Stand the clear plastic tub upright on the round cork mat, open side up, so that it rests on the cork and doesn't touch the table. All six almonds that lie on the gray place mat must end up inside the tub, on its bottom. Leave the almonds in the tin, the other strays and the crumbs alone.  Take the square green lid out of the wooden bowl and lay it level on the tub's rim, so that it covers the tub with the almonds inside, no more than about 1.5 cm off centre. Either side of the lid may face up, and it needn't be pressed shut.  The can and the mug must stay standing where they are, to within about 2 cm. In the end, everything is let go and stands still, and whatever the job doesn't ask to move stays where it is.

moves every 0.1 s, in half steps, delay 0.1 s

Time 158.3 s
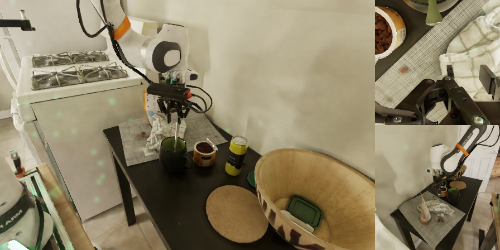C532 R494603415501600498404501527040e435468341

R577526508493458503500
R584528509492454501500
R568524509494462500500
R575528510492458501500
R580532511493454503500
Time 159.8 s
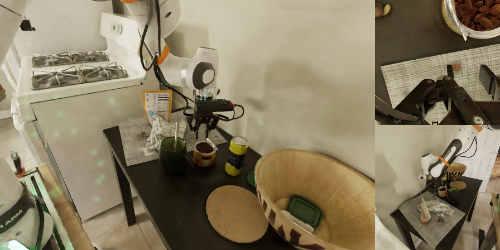C532 R521621415501599487402498478040e455487352

R509534511504494499500
R509532511506494498500
R509532511506494498500
R508532510505494496500
R508528510503494497500
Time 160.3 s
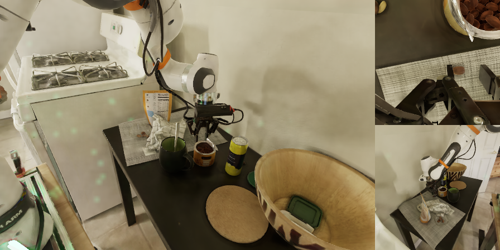C532 R521625415501599487403498478040e456489353

R508522510503494497500
R508516510503494497500
R506514510505494496500
R506512510505494496500
R506512509505494496500
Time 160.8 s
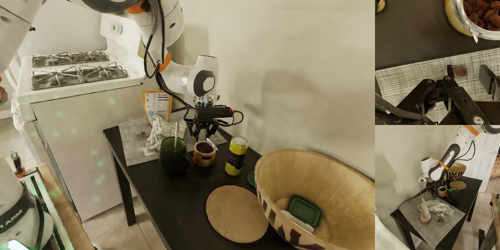C532 R521626416501599487403498478040e457490353

R502512506504494499500
R499508503
R496504501
hold
R496498500
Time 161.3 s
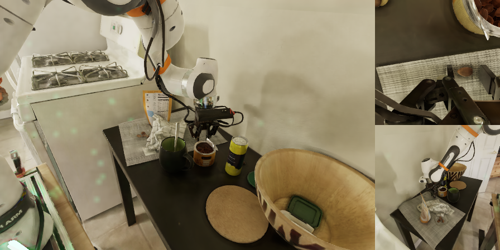C532 R523628417503599488403500475040e457491354

R496498500
R495498498
R496498500
R496498500
R497496499
R497496499
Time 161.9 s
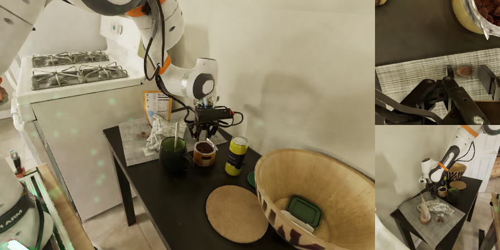C532 R522628417503599489403500475040e457491354

R497496499
R499496498500500500461
R499496498500500500461
R499496498500500500463
R499496498500500500473
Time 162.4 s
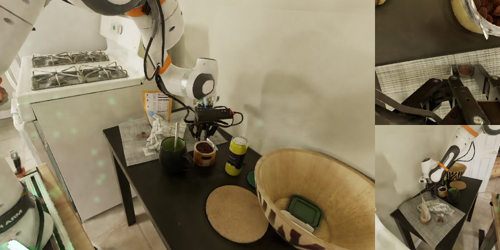C532 R522628417503599489403500475020e457491354

R499498498500500500481
R499498498498500501481
R500500500498500501481
hold
hold
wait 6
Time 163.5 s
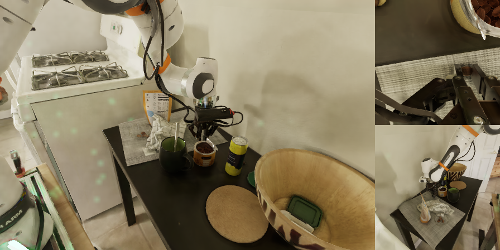C532 R522628416502599489403500475020e457491354

hold
hold
hold
hold
hold
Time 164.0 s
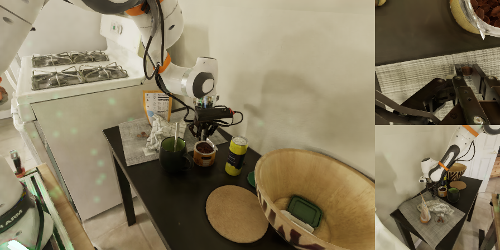C532 R522627417502599488403499475020e456490354

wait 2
R500474500
R500446500
R480416499504514499490
R457394500508528499490
R428400497511538500490
R404416491511542500490
R404438487509538501490
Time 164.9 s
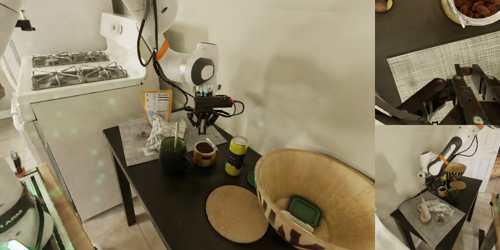C532 R518613419502600492401501488020e450483351

R398452487510538498490
R397460490512540497490
R407466490512538497490
R405466493514538497490
R403466494514540497490
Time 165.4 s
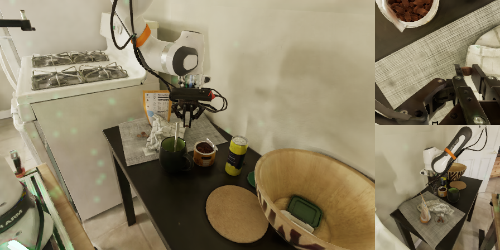C532 R503607419500600495400500508020e442474347

R412468495513538495490
R405470495513538495490
R402470499513540495490
R410474497514538497490
R408476501514538497490
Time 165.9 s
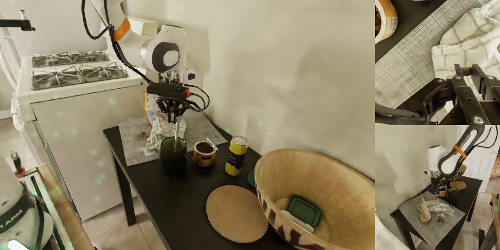C532 R486603421500600500405500532020e433467342

R404480502516540496490
R414482500513538495490
R410490506513538495490
R408496511516540496490
R418498511514536497490
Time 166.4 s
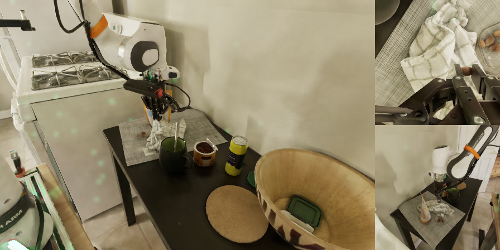C532 R470602423502600506414498552020e426464340

R422508521517538495490
R427512532519540494490
R437514532519536494490
R447534534517530495490
R459554536517528495490
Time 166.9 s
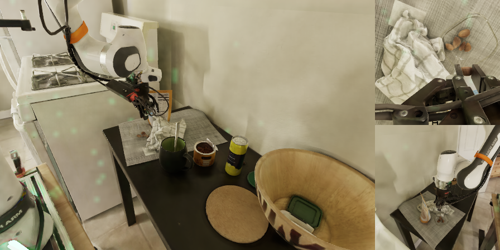C532 R457605430505599514428494569020e423464342

R470562534516524496490
R480572525512516497490
R488568518508508499490
R494560513506504498490
R499548513506504498490
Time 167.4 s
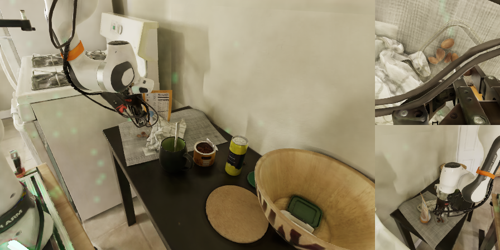C532 R452618433507598518434491575020e424469351

R500538515506502498490
R498524516
R497516508502502499490
R496510500
R495506493498502501490
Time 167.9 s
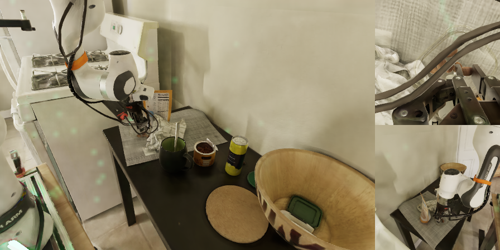C532 R452623433508598518434492575020e425472356

R494506490496502500490
R494506485
R493506483494502500490
R493504488
R494500491
